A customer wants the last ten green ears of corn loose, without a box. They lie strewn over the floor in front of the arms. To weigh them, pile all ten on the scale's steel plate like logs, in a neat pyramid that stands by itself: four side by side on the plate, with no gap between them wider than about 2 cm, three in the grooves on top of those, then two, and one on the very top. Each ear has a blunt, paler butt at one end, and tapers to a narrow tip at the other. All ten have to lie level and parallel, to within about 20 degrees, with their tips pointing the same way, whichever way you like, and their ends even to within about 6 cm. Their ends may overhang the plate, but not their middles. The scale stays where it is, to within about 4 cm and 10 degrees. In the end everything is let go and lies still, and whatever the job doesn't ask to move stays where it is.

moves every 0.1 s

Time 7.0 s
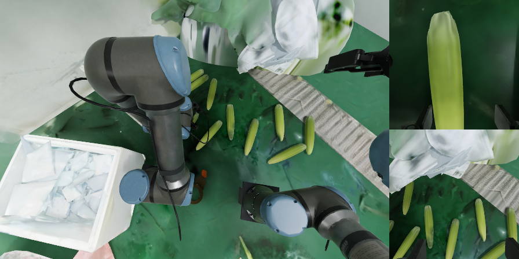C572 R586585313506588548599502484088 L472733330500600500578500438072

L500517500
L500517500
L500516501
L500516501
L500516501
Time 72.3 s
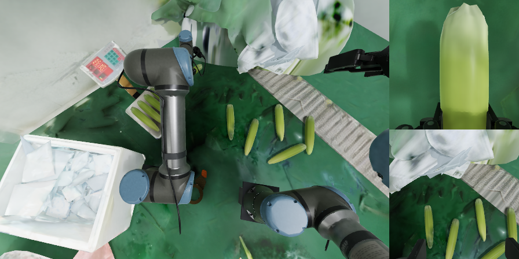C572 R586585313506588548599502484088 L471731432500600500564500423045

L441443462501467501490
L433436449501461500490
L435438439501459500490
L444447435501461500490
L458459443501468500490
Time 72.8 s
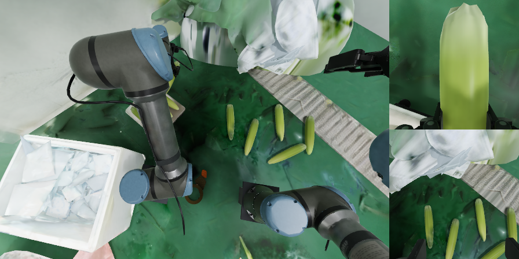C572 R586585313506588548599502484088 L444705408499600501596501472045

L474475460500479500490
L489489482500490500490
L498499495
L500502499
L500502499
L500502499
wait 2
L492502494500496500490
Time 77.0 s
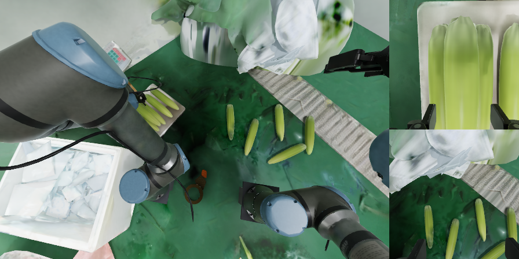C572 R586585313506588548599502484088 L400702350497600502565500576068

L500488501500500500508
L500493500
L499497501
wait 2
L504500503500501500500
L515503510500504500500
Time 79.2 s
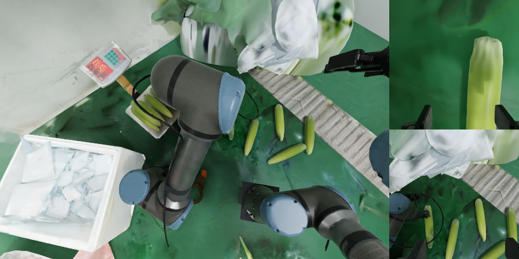C572 R586585313506588548599502484088 L537733349500600500600500499072

L536513474500506500500
L516506489
L504502497
hold
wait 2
L500506501
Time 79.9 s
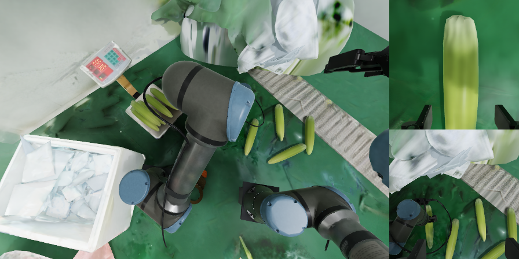C572 R586585313506588548599502484088 L543735345500600500600500496072

L499512502
L499511502
L499511502
L500512501
L500517501
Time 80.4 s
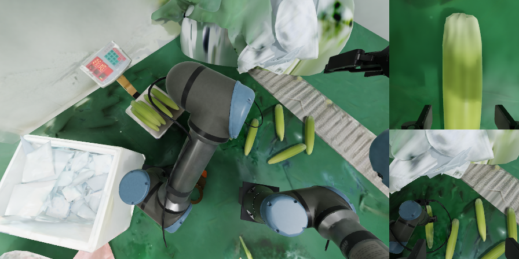C572 R586585313506588548599502484088 L543740345500600500600500496072

L500517500
L500517500
L500514500
L500511501
L500508501
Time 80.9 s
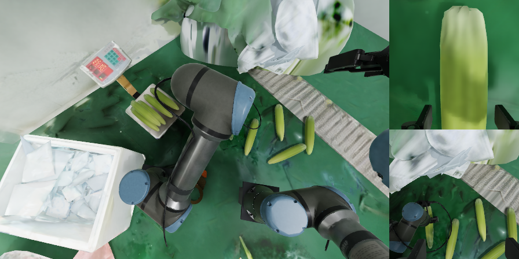C572 R586585313506588548599502484088 L543747345500600500600500496072

L500505500500500500492
L500501500500500500492
L500498500500500500484
L500497500500500500492
L500496500500500500460
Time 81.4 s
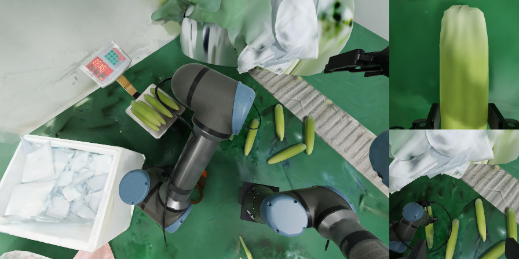C572 R586585313506588548599502484088 L543747345500600500600500496057

L500496500500500500466
L500495500500500500466
L500495500500500500476
L500490500500500500478
L500486500500500500478
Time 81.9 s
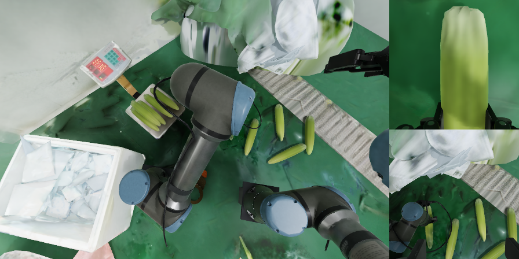C572 R586585313506588548599502484088 L543744345500600500600500496045

L500482500500500500478
L500482500
L500482500
L500482500
L500483500
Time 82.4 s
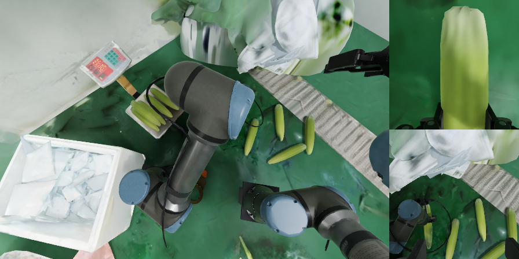C572 R586585313506588548599502484088 L543737345500600500600500496045

L500489500
L500495500
hold
hold
L495497505
L479491517500496500490
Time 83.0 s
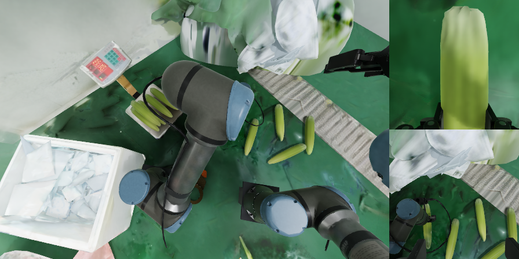C572 R586585313506588548599502484088 L541734347500600500600500497045

L455483533500491500490
L429474546501485500490
L406467553501481500490
L387462553501478500490
L371460546501476500490
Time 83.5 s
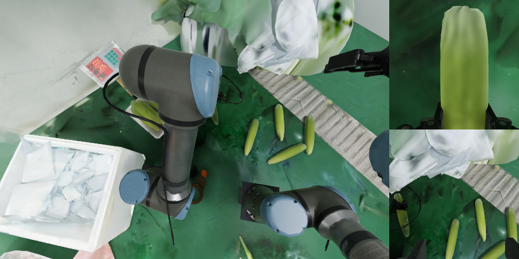C572 R586585313506588548599502484088 L504722367500600501597500522045

L361459534501475500490
L356459520501474501490
L358461505501474501490
L366465490501474501490
L379469479501476500490
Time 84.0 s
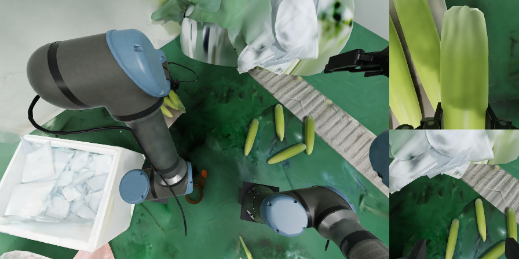C572 R586585313506588548599502484088 L442704373498600502581500559045

L396473472501479500490
L417478471501483500490
L439484475500487501490
L463491483500491500490
L484497492500496500490
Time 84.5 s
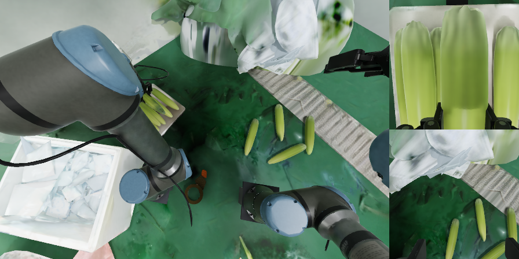C572 R586585313506588548599502484088 L411696363497600502565500576045

L497500498
hold
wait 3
L500506500
L500512500
L500517499
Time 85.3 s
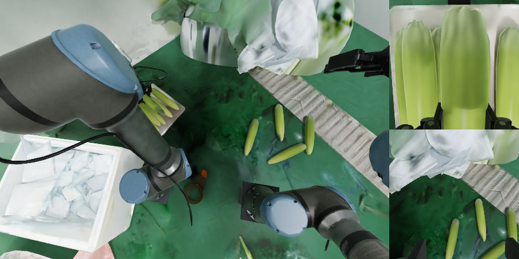C572 R586585313506588548599502484088 L410699363498600503565500576045

L500517499
L500517499
L500517499
L500518499
L500517499
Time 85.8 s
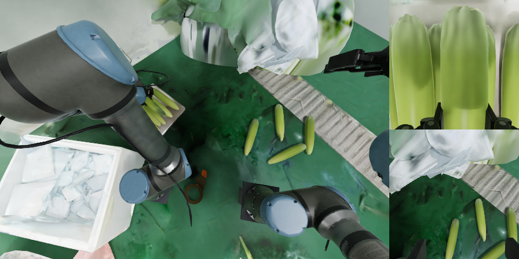C572 R586585313506588548599502484088 L410706363498600503565500576045

L500517499
L500516499
L500513499
L500510499
L500506499
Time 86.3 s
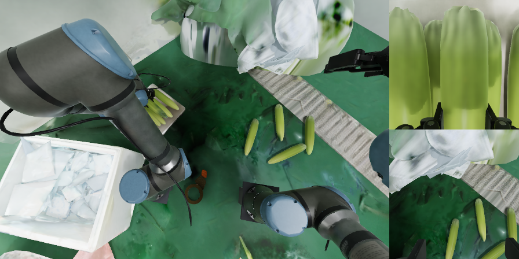C572 R586585313506588548599502484088 L410712362498600502565500576045

L500505499
L500503499500500500514
L500503499500500500505
L500502499500500500505
hold
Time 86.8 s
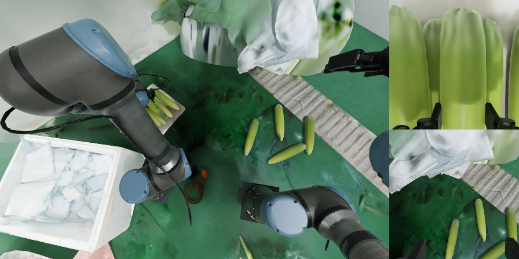C572 R586585313506588548599502484088 L410713363497600503565500576050

L500495499
L500489499
L500483499
L499482500
L499482501
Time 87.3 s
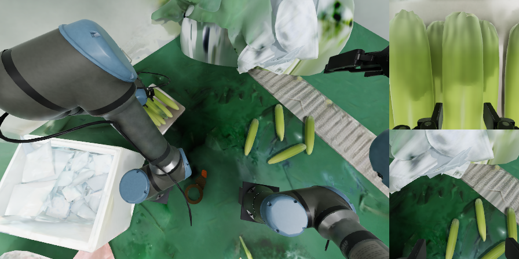C572 R586585313506588548599502484088 L410707362498600502565500576049

L499483501
L500483500500500500523
L500483500500500500523
L500485501500500500523
L499488501500500500510
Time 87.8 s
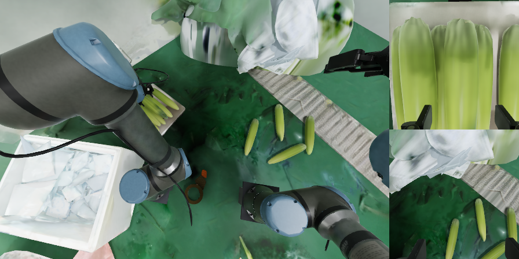C572 R586585313506588548599502484088 L410701362498600502565500576072

L500493500
L500496500
hold
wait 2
L509502502500502500500
L535508504500508500500
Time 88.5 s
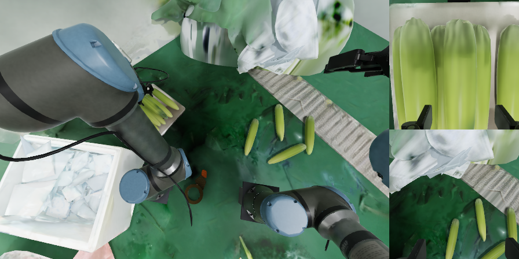C572 R586585313506588548599502484088 L412700363498600502566500575072

L572517504499516500500
L605525497499523500500
L625529485499527501500
L631530471499529501500
L626529458499529501500
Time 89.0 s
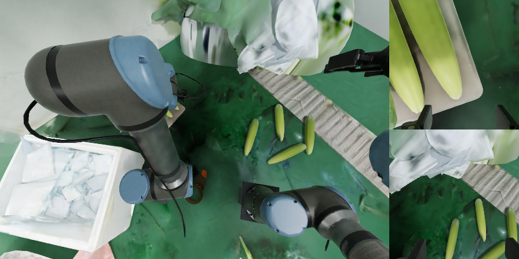C572 R586585313506588548599502484088 L461710357498600502589501545072

L609526452499526500500
L584521453499521500500
L552514467499513500500
L523507483499506501500
L506503496
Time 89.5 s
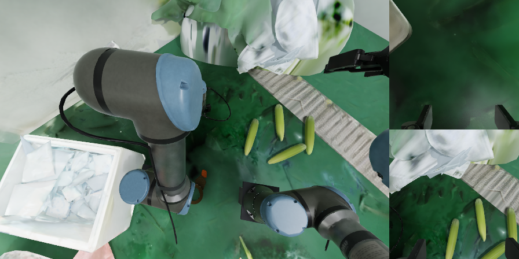C572 R586585313506588548599502484088 L490717342498600502597502522072

hold
hold
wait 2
L508502501500502500500
L533506505500507499500
L570512506500514499500
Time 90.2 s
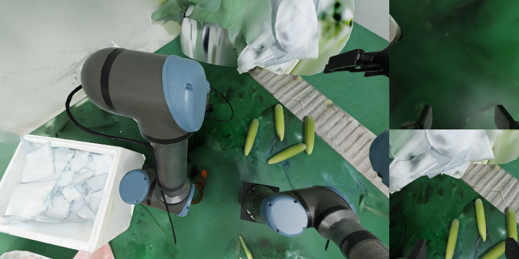C572 R586585313506588548599502484088 L496719343498600502598502517072

L605519501499521499500
L631524487499526499500
L644528469499528499500
L643529450499527499500
L628528438499525500500
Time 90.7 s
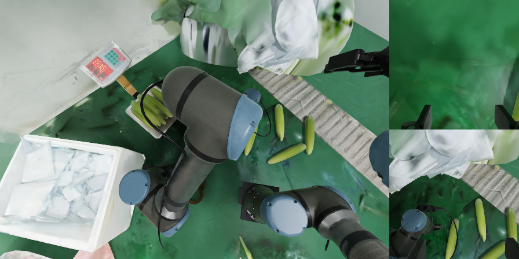C572 R586585313506588548599502484088 L555730331500600501597500478072

L601524438499520500500
L564516455499513500500
L528508477499505500500
L507502494
hold
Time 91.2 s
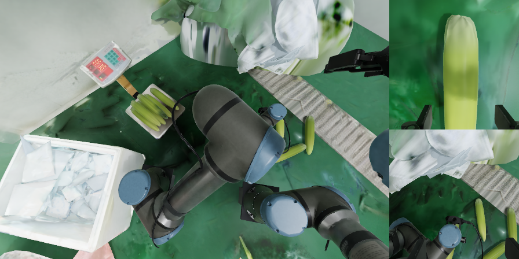C572 R586585313506588548599502484088 L577735316500600500593500464072

hold
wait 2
L499506501
L499512502500501500500
L499511503
L500511502
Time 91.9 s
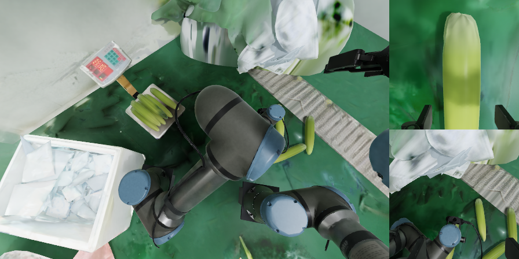C572 R586585313506588548599502484088 L576738317500600500593500463072

L500512502
L500516501
L500516501
L500516501
L501514501
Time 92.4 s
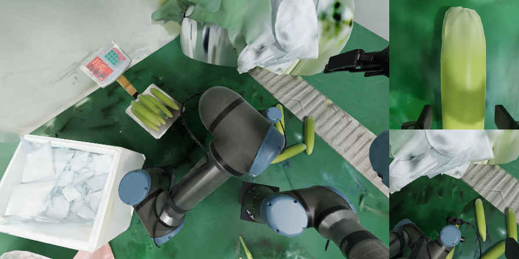C572 R586585313506588548599502484088 L576745317500600500593500463072

L501510501
L500508501
L500504501500500500492
L500501501500500500492
L500498501500500500484
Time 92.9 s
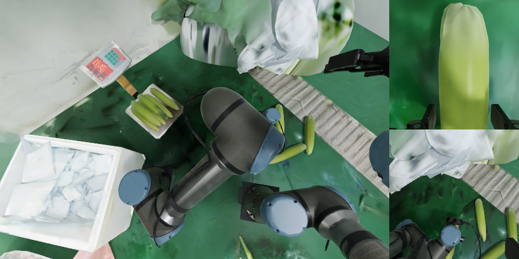C572 R586585313506588548599502484088 L576748317499600500593500463064

L500497501500500500492
L500496501500500500460
L500494501500500500466
L500494501501500499466
L500494501501500499476
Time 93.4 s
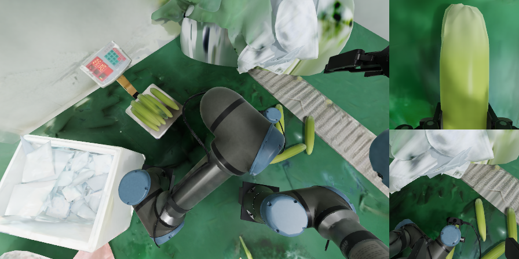C572 R586585313506588548599502484088 L576746317500600500593500463046

L501489501501500499477
L501484502500500500477
L500481501500500500477
L500482501
L500481501
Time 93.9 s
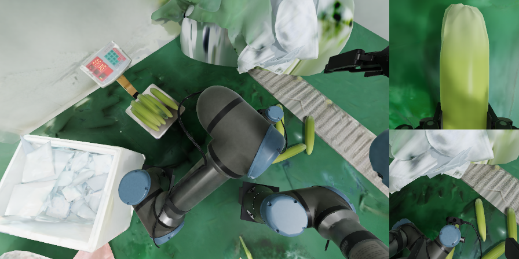C572 R586585313506588548599502484088 L576740317500600500593500463046

L501481501
L501482501
L500488501
L500494501
L500498501
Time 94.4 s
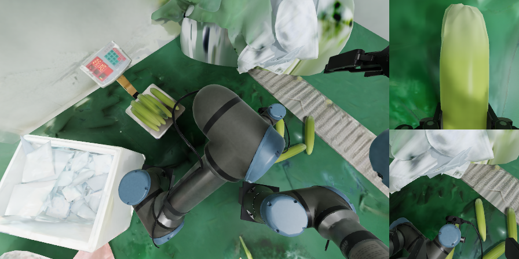C572 R586585313506588548599502484088 L576735317500600500593500463046

L500498501
L501498501
L501498501
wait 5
L490497508500498500490
L462490526500492500490
L422480547501484501490
L386472557501476501490
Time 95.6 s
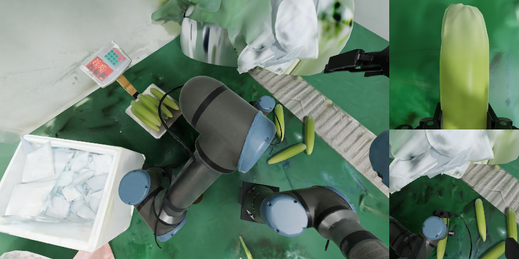C572 R586585313506588548599502484088 L559730328499600500597501475046

L364468552501472501490
L359469536501470500490
L370473518501473501490
L395479504501477501490
L432487497501485501490
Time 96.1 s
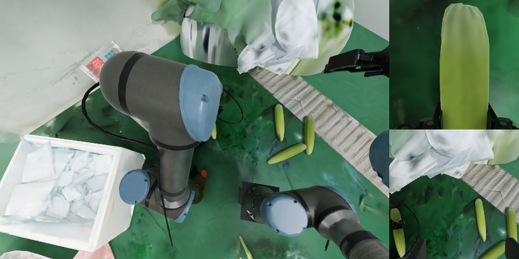C572 R586585313506588548599502484088 L504718340498600501599502516046

L470495497501493500490
L493499498
hold
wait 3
L493500506499498500490
L474495523500492500490
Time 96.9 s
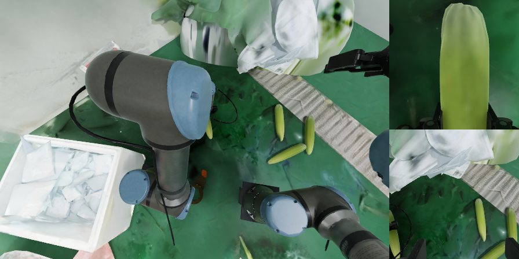C572 R586585313506588548599502484088 L498717341498600502598502521046

L446489546500484500490
L416483562501476500490
L391479567501471499490
L374476560501469499490
L369475547501470499490
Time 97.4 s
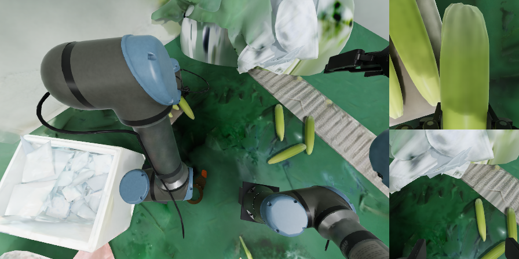C572 R586585313506588548599502484088 L455709367498600502582501557046

L375476532501473500490
L397480518501478500490
L432486508501485500490
L469493503500493500490
L492498501
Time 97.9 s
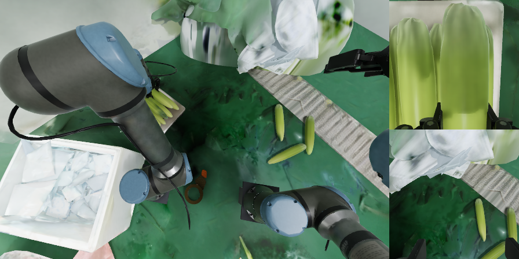C572 R586585313506588548599502484088 L421702374498600502565500576046

hold
hold
hold
L500506500
L500512499
L500517500
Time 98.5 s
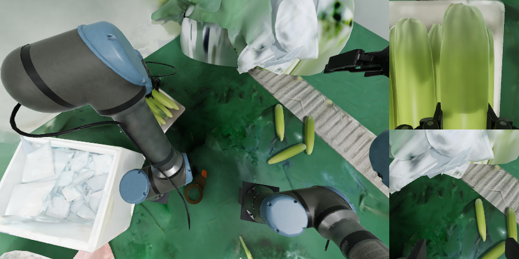C572 R586585313506588548599502484088 L421705375498600502565500576046

L500518499
L500518499
L500516499
L500513499
L500510499
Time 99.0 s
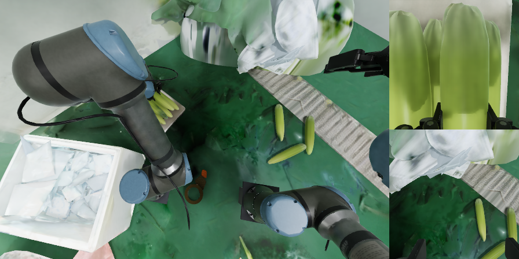C572 R586585313506588548599502484088 L421711375498600502565500576046

L500506499
L500504499
L500502500500500500514
L500502500500500500506
L500502499500500500506
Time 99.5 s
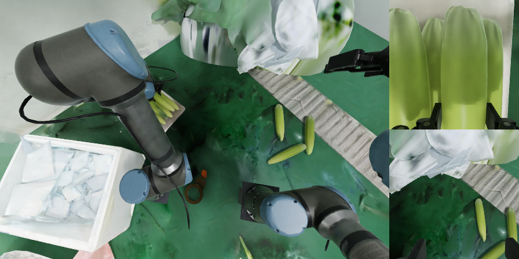C572 R586585313506588548599502484088 L421713375498600502565500576053

L500501499
L500495499
L500488500
L499483500
L499482501
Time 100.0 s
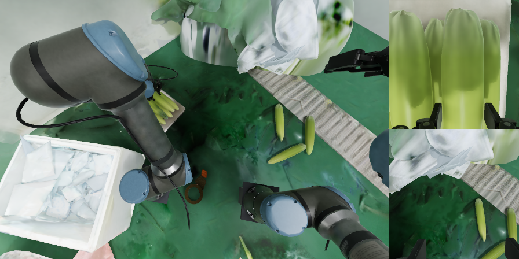C572 R586585313506588548599502484088 L421709374498600502565500576051

L499482500
L500482501
L500483501500500500521
L500483501500500500521
L500485500500500500521
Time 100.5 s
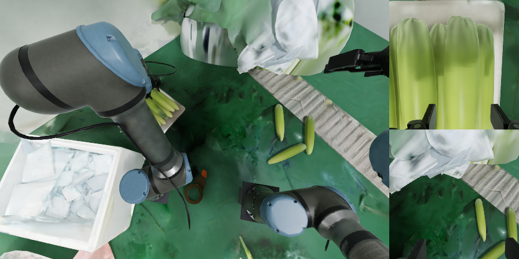C572 R586585313506588548599502484088 L421702374498600502565500576068

L500487500500500500508
L500492501
L499496501
hold
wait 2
L506501503501501501500
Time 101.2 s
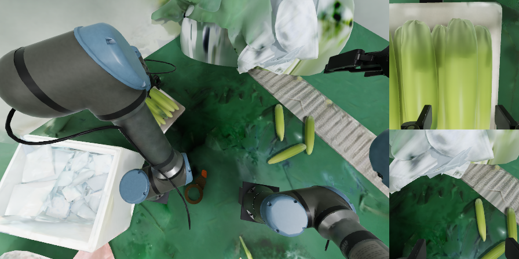C572 R586585313506588548599502484088 L421699374498600502565500576073

L524506509502505502500
L551513518503510503500
L580522522504515503500
L603527522506518503500
L622531515507521503500
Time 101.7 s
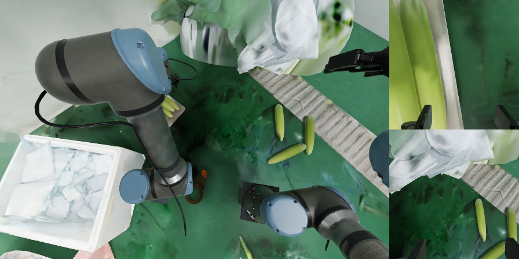C572 R586585313506588548599502484088 L451707382494599509579499562073

L634533504508522503500
L640534491508523503500
L637534477508522502500
L625532467508520501500
L606528462507517499500
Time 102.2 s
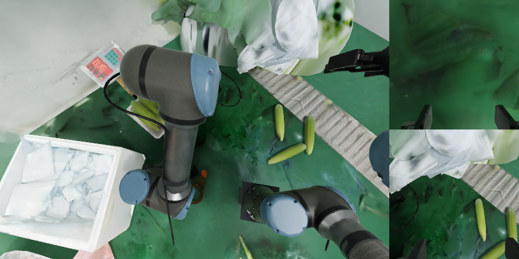C572 R586585313506588548599502484088 L511722374497597524595495532073

L581522464505514499500
L551513476503509499500
L523506489501504500500
L505502497
hold
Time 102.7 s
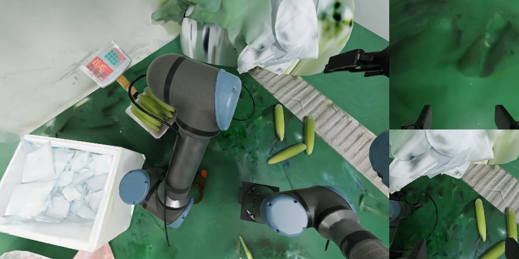C572 R586585313506588548599502484088 L528726366501596527597493521073

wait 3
L506501502
L523504506502502501500
L549507510503505503500
L576511509504508504500
L598512505505509504500
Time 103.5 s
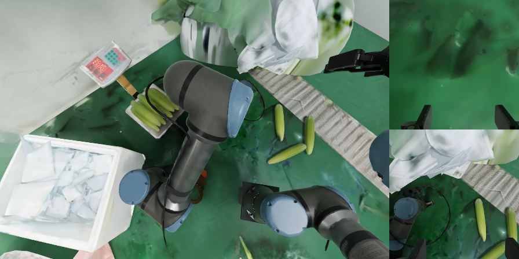C572 R586585313506588548599502484088 L547729369499595531599496515073

L614513495507510503500
L624512483508511503500
L627511469508512503500
L622510457508511503500
L611508449507510502500
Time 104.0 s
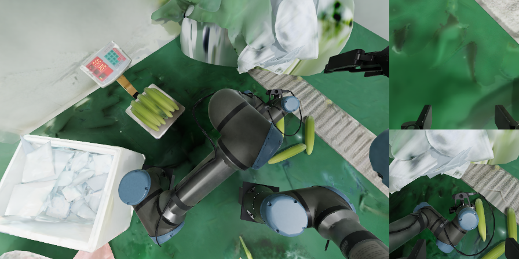C572 R586585313506588548599502484088 L601733357502591543600499498073

L593507447506509501500
L570505454505507500500
L543503468504504500500
L519501485
L504501496
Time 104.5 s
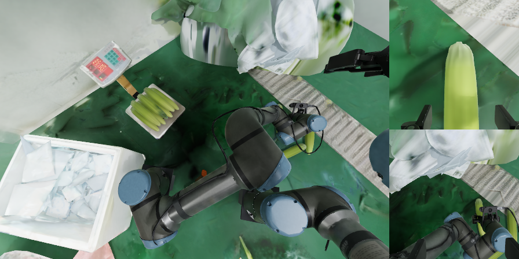C572 R586585313506588548599502484088 L625735342505588548599500490073

L500501499
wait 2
L500506501
L500512503
L500511503
L500511502
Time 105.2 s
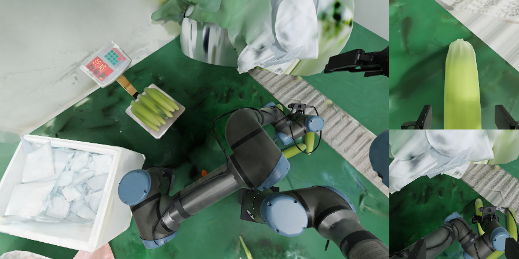C572 R586585313506588548599502484088 L625738343505588548599500490073

L500512500
L500516500
L500516500
L501516501
L501514501
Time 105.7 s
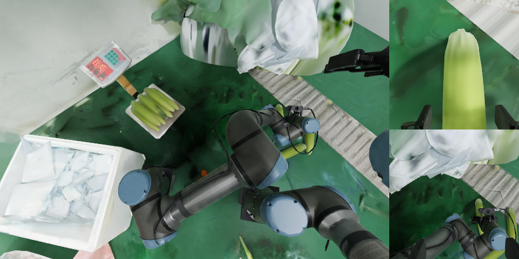C572 R586585313506588548599502484088 L625745343505588548599500490073

L501511501
L500508500
L500504500500500500492
L500501500500500500492
L501498500500500500484
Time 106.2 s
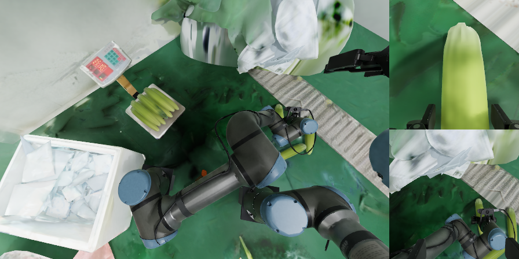C572 R586585313506588548599502484088 L625748343505588548599500490065

L501497500500500500491
L501496500500500500460
L501494501500500500465
L501493501500500500466
L500493500500500500477
